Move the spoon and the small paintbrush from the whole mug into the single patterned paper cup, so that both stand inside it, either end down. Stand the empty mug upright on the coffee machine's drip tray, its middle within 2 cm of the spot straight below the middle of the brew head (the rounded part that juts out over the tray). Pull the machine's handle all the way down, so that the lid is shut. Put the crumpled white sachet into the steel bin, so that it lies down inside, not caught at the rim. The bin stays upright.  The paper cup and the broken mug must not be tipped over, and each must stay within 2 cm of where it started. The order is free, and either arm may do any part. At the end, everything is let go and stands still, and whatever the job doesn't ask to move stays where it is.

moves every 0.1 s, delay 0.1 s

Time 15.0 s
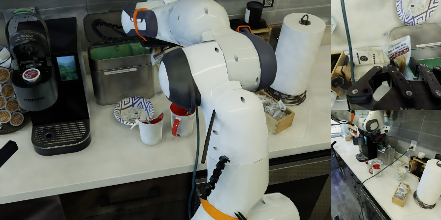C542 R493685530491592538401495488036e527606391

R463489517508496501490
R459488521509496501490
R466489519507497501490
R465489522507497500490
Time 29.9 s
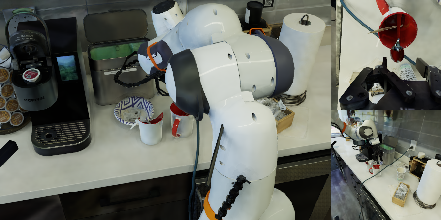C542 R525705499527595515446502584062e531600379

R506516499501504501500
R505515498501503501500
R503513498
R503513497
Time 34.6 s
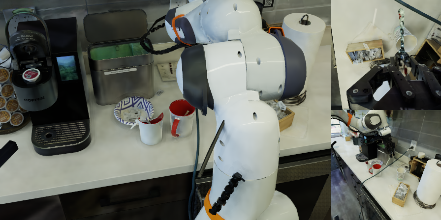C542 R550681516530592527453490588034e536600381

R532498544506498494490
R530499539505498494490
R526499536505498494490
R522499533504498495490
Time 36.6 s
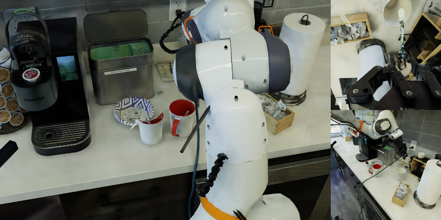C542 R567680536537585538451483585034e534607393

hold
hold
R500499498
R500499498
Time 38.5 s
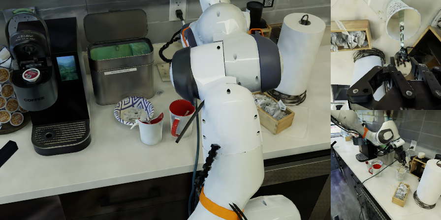C542 R566698538534588533444491582034e533613401

R501529514493501500490
R501524511494501500490
R502522510495501500490
R502519508496500500490
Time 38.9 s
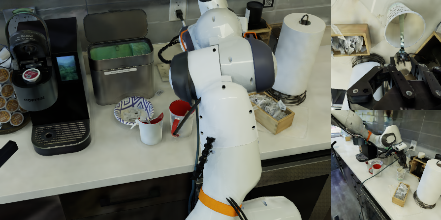C542 R566705541534590528444495583034e532619407

R502517507497500500490
R501512505
R501511504
R501510504
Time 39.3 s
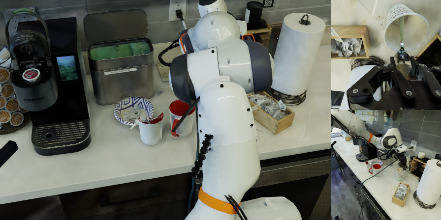C542 R566710542535590526444497583034e532622410

R501511504
R501512505
R501512505
R501510506
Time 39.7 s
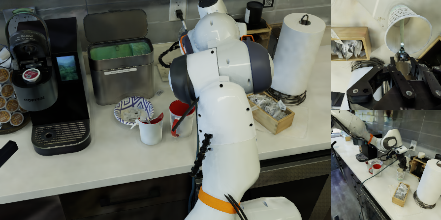C542 R566713542535590525444498583034e532623410

R500507506
R500505507
R500503507
R500503506
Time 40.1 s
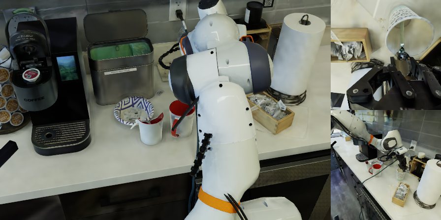C542 R567714542535590525444499583034e532623411

R500503506
R500503505
R501502504
R500502502
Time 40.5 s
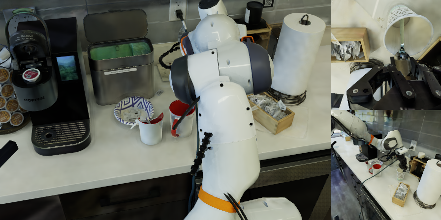C542 R567714543534590525444498583034e533624412

hold
hold
hold
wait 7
R499501499499500500527
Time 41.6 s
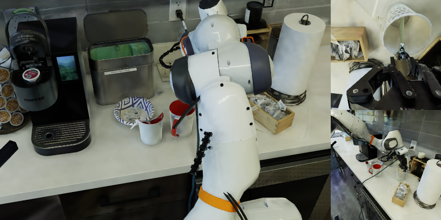C542 R567714543534590526444498583034e533624412

R499501499499500500527
R499501499499500500527
R501499499500501499520
R504495500500501499511
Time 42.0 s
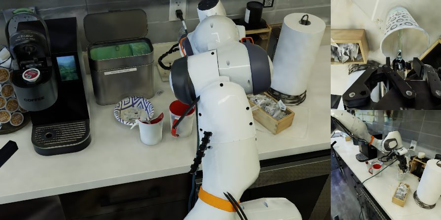C542 R566716543534591525444498583055e533625412

R504493500
R504494500
R504495499
R503497498
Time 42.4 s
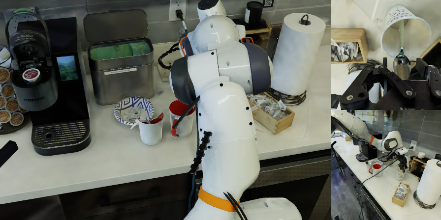C542 R566715544534591525444498583061e533625412

R502498498
R500499498
hold
hold
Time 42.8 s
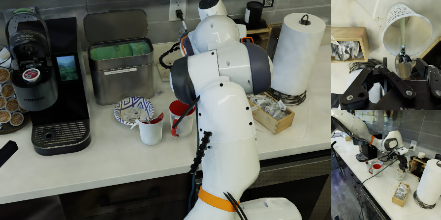C542 R567715543535590525444499583061e533625412

R499485498
R500471498
R498455495500499501500
R497444491
R489457478500494503495
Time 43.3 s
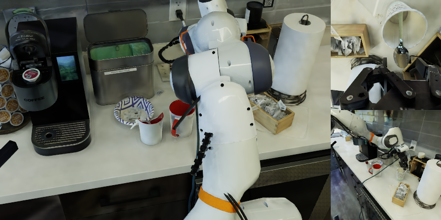C542 R567707543535590525445498584061e533622410

R481474467501490505495
R476491457500488506500
R472502451501486508500
R469506448502485508500
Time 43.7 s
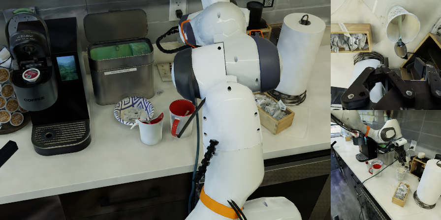C542 R563697537531591527441496581056e534614402

R468507446502485509500
R475505457502488507500
R474504457502488508492
R473503457503487508492
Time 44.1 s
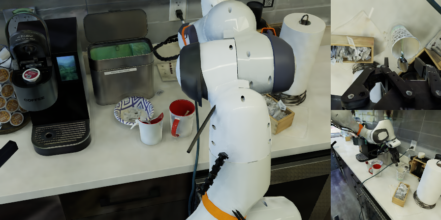C542 R556699526522593530434492574055e536606392

R469504453503486509494
R475503462503489508500
R475502460503489508496
R474502459504488509500
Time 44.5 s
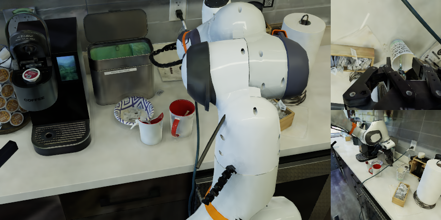C542 R550700515514594532427487567048e538601383

R471503454504487509500
R478502463504489507500
R478500461504489507495
R476500460504489508495
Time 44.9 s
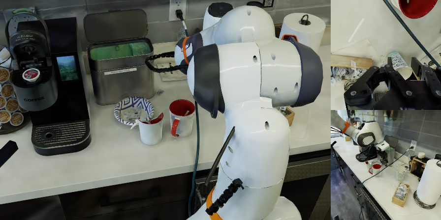C542 R544701507506594534423482561044e540597375

R473501455504488509500
R479500464504490507500
R479500463505490507500
R478500462505490507500
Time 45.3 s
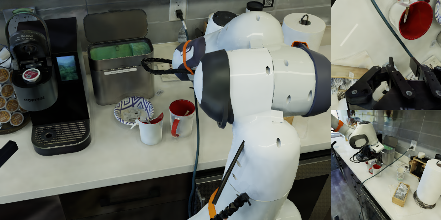C542 R538702496496594535419477553039e542595366

R476501460505489507500
R480500465505491506500
R483499469505492506492
R487499473505493505492
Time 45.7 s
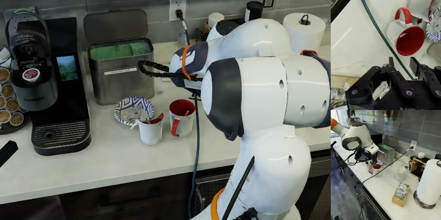C542 R530703486486593535416471545038e545594358

R490499477504494504494
R493499481504495504500
R494499484504496504500
R495499486504497503500
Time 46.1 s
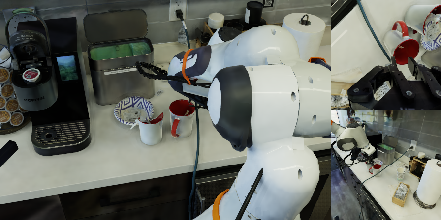C542 R527703480482592535414468540031e546593353

R496499488504497503500
R496499489504497503500
R496499489504497503500
R498499491504498502500
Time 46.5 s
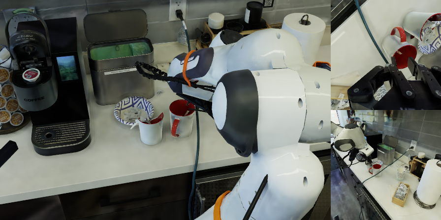C542 R525703477478591534414465537031e548593350

R500499494504499502500
R501499496504499501500
R502499498504499501500
R502499498504499501500
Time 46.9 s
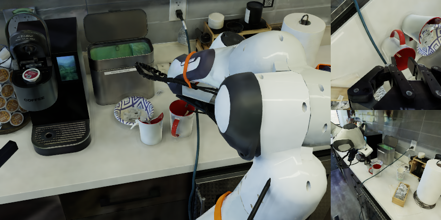C542 R524703475477591535414465536031e549593349

R502499499504499501500
R501500498503500501500
R501499498
hold
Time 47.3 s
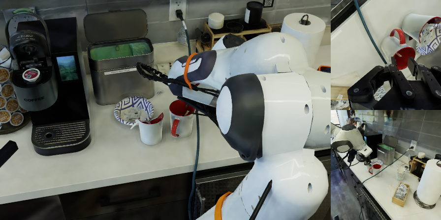C542 R525703475477590537414463535031e549593348

hold
hold
hold
hold
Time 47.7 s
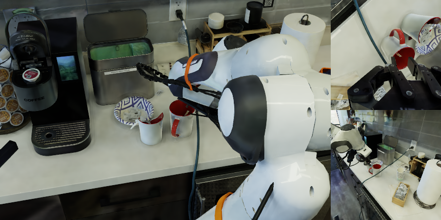C542 R525703475476589538414462535031e549593347

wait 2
R496510506
R492518510
R493520511
R495523513
R497522514
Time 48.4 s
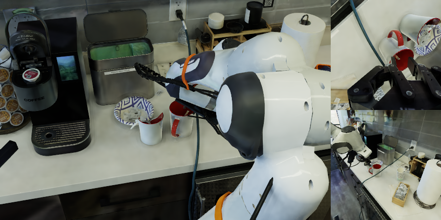C542 R522706476475589538415461535031e549593350

R498520515
R499514515
R499512515
R499511514
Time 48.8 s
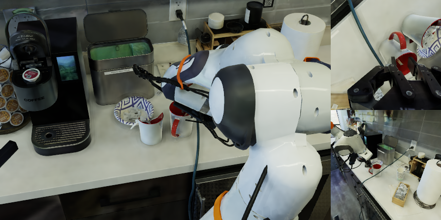C542 R522711477475589538415462535031e547593355

R499511514
R499511514
R499511514
R499511513
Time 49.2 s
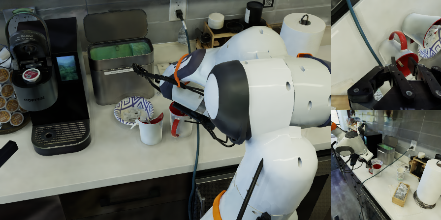C542 R521713478475589538415461535031e545594358

R500509512
R501506511
R501504510
R501503509
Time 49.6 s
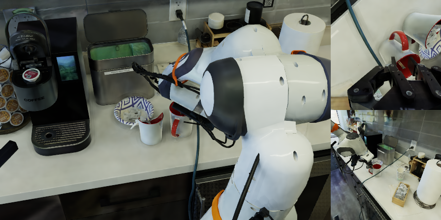C542 R521715479475589538414462535031e544594360

R500503508
R500503508
R500503507499500499468
R500502505499500499468
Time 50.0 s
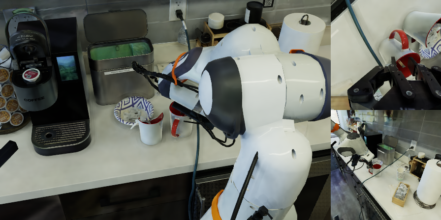C542 R521715481476589538414462535030e543594361

R500502503499500499471
R500501500500500500481
R499500499500500500491
R500499498500500500495
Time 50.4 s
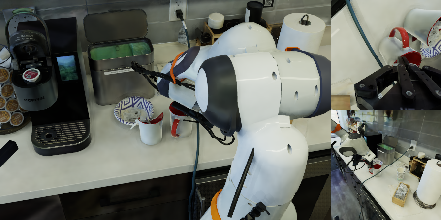C542 R521716482477590538414463535005e542594363

R500499498500500500495
R500499498500500500495
R500499498
R500499498
R500499498
R500499498
R500499498
R500499498
R500499498
R500499498
R500499498
R500499498
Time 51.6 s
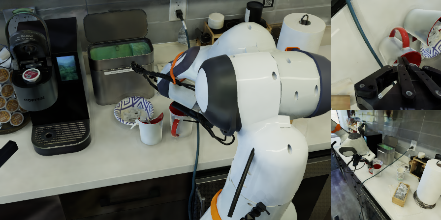C542 R521716482477590538414463535005e542594363

R500499498
R500500498
hold
hold
